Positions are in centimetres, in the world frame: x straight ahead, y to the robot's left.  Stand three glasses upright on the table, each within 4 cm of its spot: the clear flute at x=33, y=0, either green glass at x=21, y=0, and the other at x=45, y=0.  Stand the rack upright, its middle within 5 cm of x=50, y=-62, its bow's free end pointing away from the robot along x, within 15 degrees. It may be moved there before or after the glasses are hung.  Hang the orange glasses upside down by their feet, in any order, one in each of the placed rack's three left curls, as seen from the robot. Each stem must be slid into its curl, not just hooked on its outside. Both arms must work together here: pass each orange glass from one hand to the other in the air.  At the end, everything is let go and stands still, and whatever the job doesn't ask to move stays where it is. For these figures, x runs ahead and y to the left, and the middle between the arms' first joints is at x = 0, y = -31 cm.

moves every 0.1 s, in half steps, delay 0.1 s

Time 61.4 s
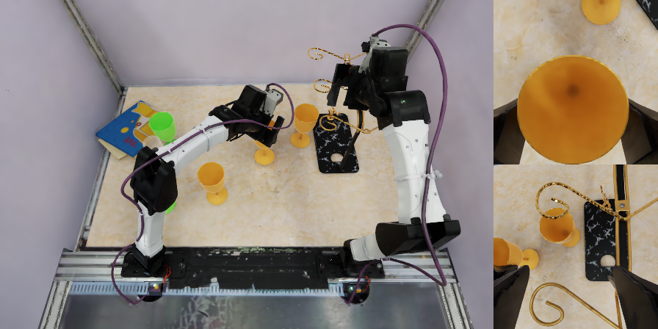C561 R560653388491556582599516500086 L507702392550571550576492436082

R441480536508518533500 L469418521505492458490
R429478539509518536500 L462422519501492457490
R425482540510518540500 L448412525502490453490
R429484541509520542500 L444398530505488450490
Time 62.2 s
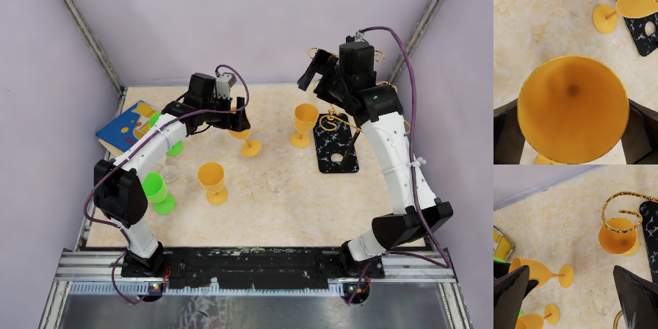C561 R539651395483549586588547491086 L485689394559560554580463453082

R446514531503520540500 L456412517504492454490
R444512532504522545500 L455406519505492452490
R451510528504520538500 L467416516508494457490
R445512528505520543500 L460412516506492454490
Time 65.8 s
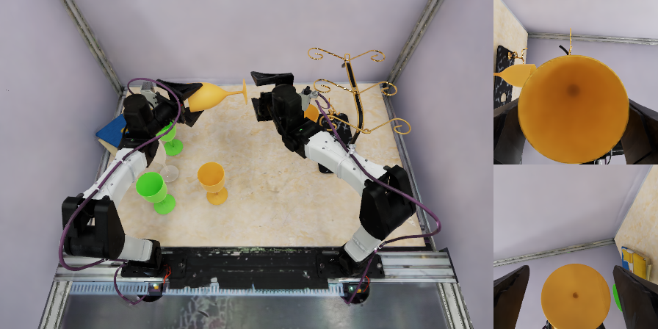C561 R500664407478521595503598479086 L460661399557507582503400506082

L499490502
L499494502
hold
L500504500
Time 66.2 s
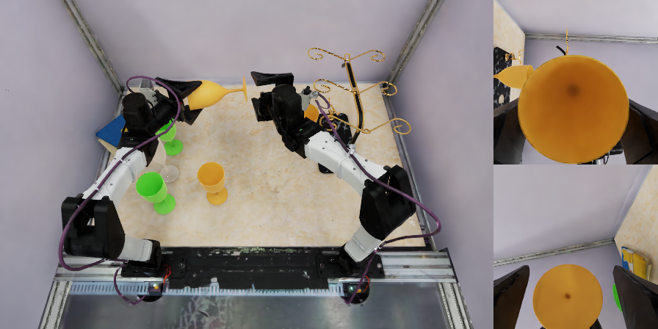C561 R500664407478521595503598479086 L460659399557505582502400504082

L500506500
L500506500
L500506500
L500506500
L500506500
L500506500
L500506500
L500506500
L500504500
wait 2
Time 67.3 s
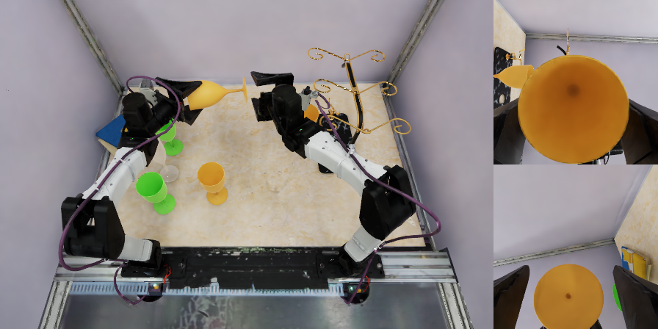C561 R500664407478521595503598479086 L460659399557505582503400505082

hold
R498496499 L506500500
R497492497 L513500499
R495492496 L519500499
R495492496 L521500498
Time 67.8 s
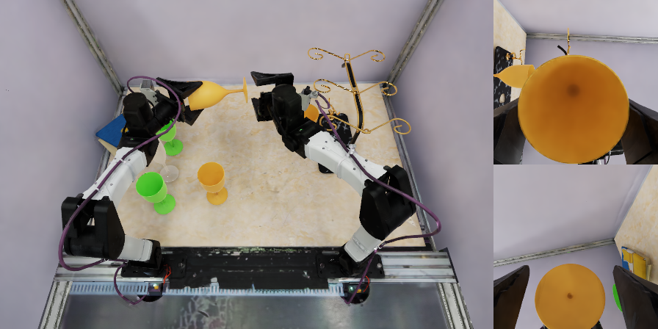C561 R500664407478521595503598479086 L460659399557506582503400505082

R493492494 L521500499
R493492494 L518500501
R495492496 L512500503
R495492496 L512500503
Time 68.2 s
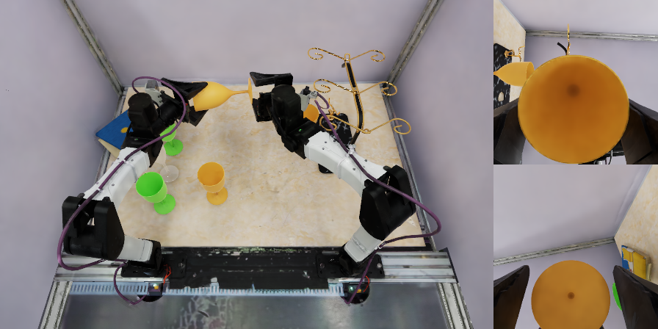C561 R499664407478521595503598479086 L464659398558506581503400505082

R495492496 L514500504
R497492497 L512500503
R499492498 L510500503
R500492500 L503500505
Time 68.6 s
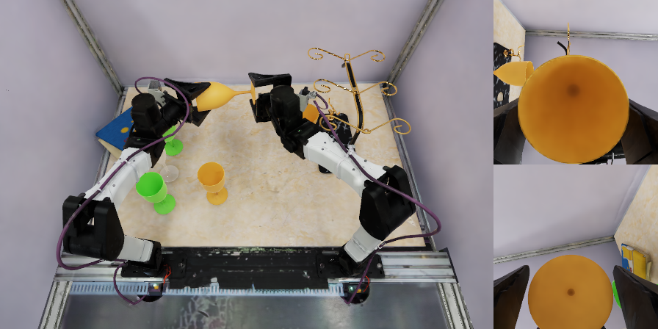C561 R498664406477521595503598479086 L466659398558506581503400505082

R502492501 L501500504
R502492501 L501500504
R500490500 L501500504
R500490500
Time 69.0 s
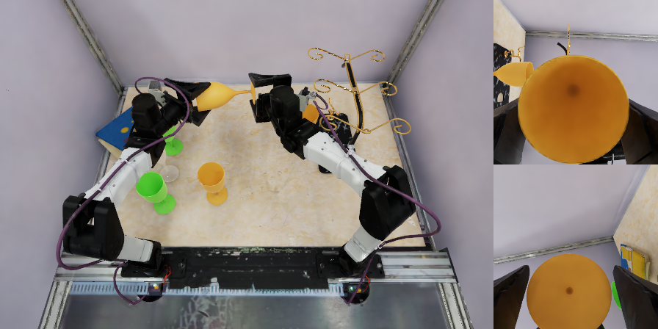C561 R498664406478521595504598479086 L466659398557506582503400505082

R500488500
R499486502
R499486502
R499488502
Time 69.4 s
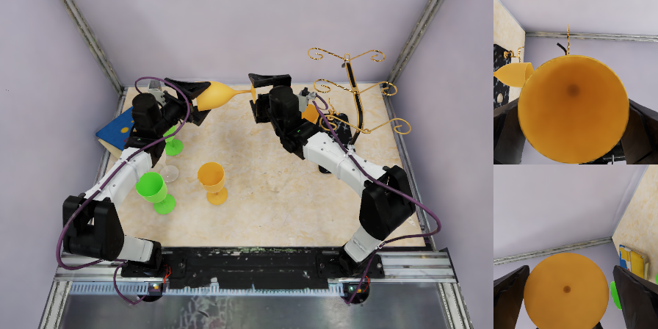C561 R498664406478522595504598479086 L466659398557506582503400505082

R500494500
hold
hold
hold
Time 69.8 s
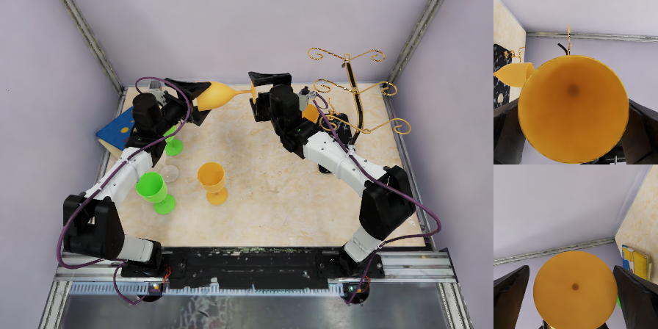C561 R498663406478521595503598479086 L466660398557506582503400505082

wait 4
R500500500500500500477
R500500500500500500477
R500500500500500500483
R500498500499500502489
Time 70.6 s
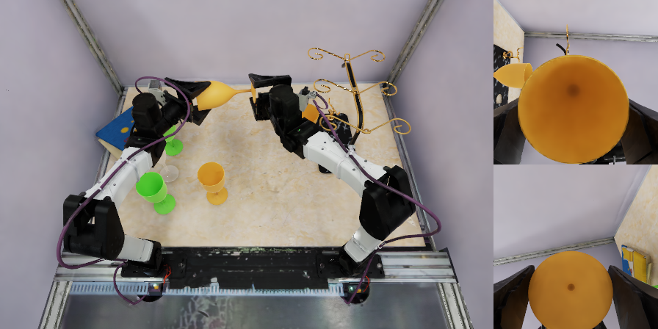C561 R498663406478521595503598479075 L466659399557505582503400505082

R500498500499498502489
R500498500499498502489
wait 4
L501502498500500500514
L501502498500500500506
L501502498500500500505
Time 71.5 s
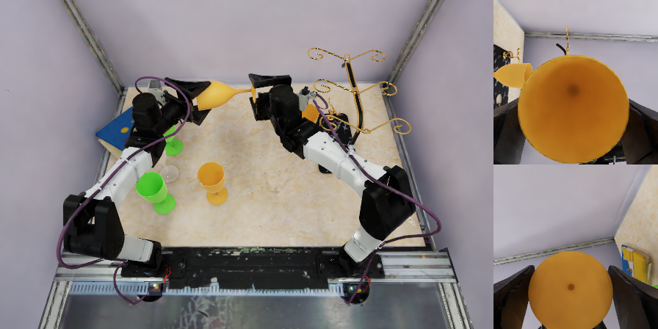C561 R498663406478521595503598479075 L466659399557505582503400504084

hold
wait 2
L487502480
L472502459
L463504438
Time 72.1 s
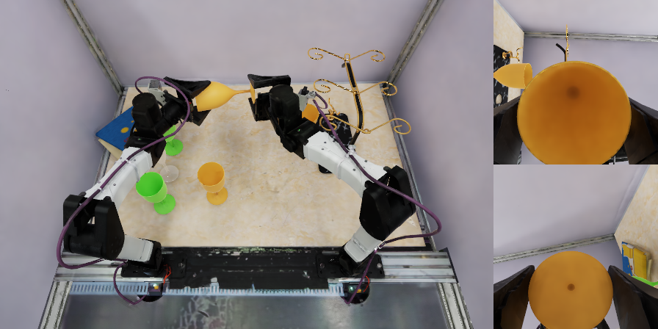C561 R497663406477522595503598479075 L466659398557505582503400504086

L457506424499500502500
L493520434503500513500
L535540449506498522500
L555556465505498528500
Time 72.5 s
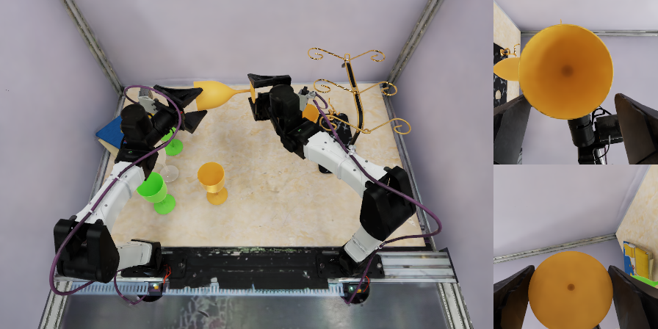C561 R497663405476521595502598479075 L462656388556501583503400499086

R512500516503502490490 L568572477506494533494
R525498532503502480490 L561568488509488536494
R533496544505502474490 L562564492514486539495
R529504539502500478490 L537552500512486530500
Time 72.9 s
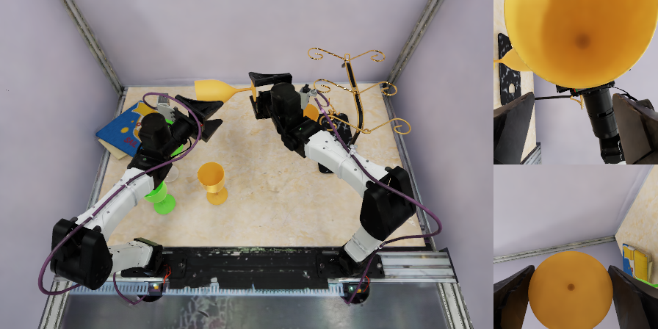C561 R499660407478520595505598481075 L476661382558504581515401494081

R527522547498498470490 L536558506512484532500
R525540554494496461490 L540564507513482535500
R526544563493494457490 L551562504515484537500
R532544567495496451490 L563566498516484542493
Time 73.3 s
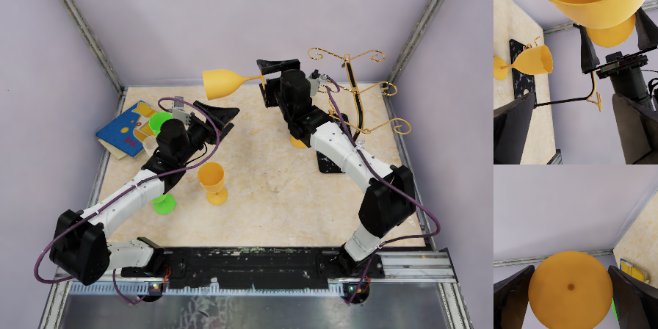C561 R506655413482517597514598485075 L485666381555505583528405487081

R529544560495494449490 L557566505519480545493
R518546548494494453490 L541554509518480540495
R514544541495494451490 L542548512521478543500
R513546537494494445490 L544540514525476544500
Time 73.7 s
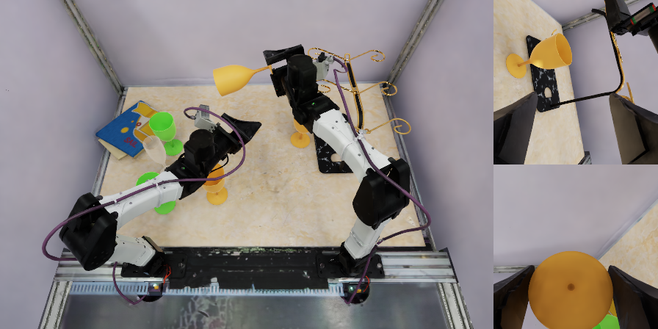C561 R512654421487518597533594487075 L498676378552510585545412483075

R507546529494494455490 L533522515522480535500
R507546527495496451490 L539524517523480535494
R508550523495498449490 L536526520525478538494
R504548522496498455490 L530518521523480531495
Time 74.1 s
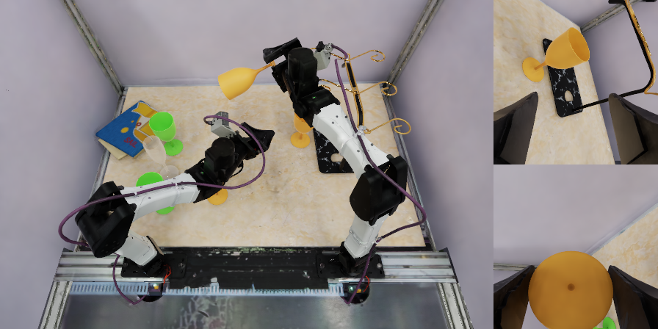C561 R514654424488519597551586489075 L506682378545510589561424478072

R506546524496500453490 L539532517522486535500
R506544524497502451490 L535538522523486537500
R504542524496502455490 L531530525522486533500
R508544525496502453490 L538544521521490537494
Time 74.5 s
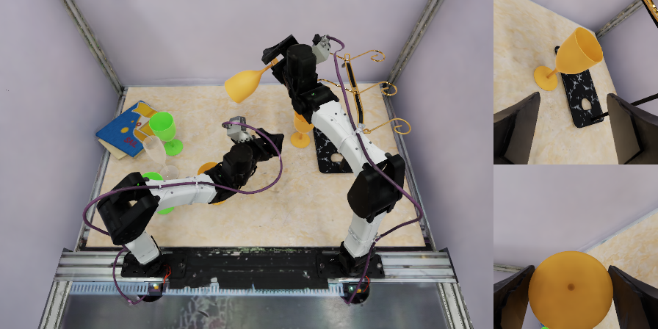C561 R516654425492519598566575491075 L514689380539508592573436475069

R510544525497502451490 L537548523523492537494
R506544524496500455490 L534540526522494533500
R507544527496500453490 L536550528522496535500
R511544530497502451490 L536556527521498537500
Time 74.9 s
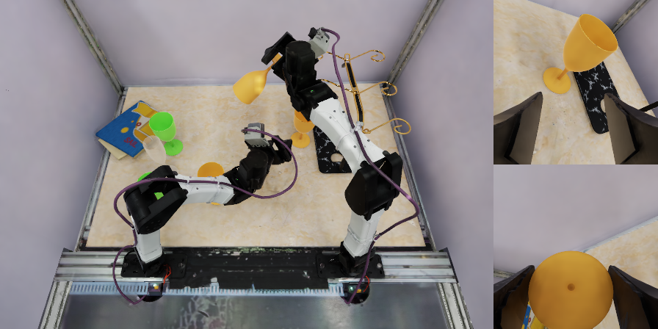C561 R518654427496518598578562492075 L521698382536507593583451471064

R512544530496502453490 L536552528522498535500
R516544533496502453490 L540560528521500537495
R519542536497502451490 L538564529521502539495
R519540536498502454490 L538558529521502537500
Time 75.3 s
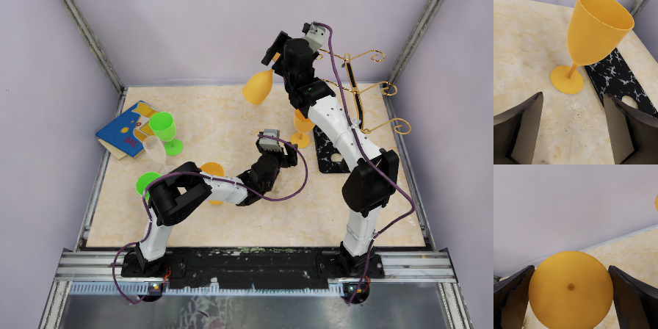C561 R520654430499517599588546493075 L527708386536505593589468467061

R524540542498502454490 L536558527520502534500
R530540543499502456490 L535554524518502532500
R531536546501502459490 L532546519517504529500
R526532540501504465490 L525536515514502525500
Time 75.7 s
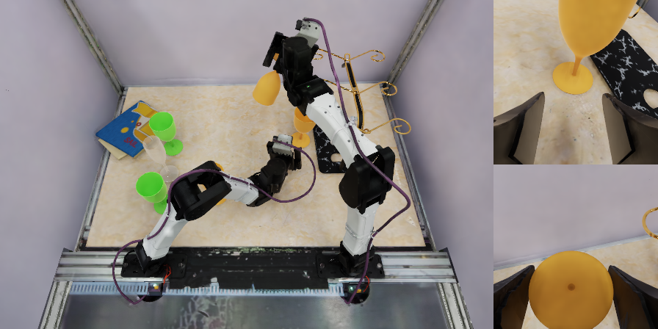C561 R523655433502516599596528494075 L533718390537503593592484464060

R522528539503502468490 L519530514513502522500
R519524538502502469490 L518524511509502519500
R519524538502502471490 L516522511508502517500
R519526536501502475490 L514524508506504516500
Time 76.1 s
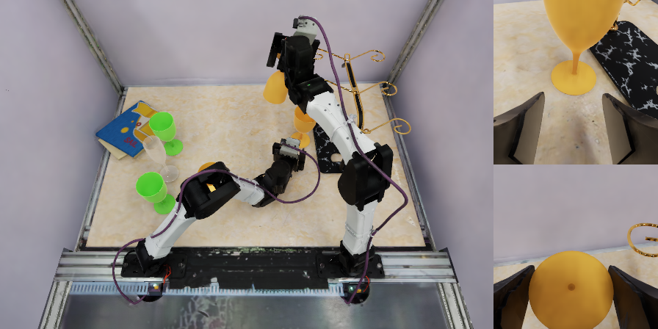C561 R527656436504514599599515494075 L536723392537501593593494463060

R516528533500502477490 L511522505505504514500
R514530531499502479490 L508518502503502511500
R514530533501502480490 L506514502502502509500
R516530533501502480490 L506508502500502506500
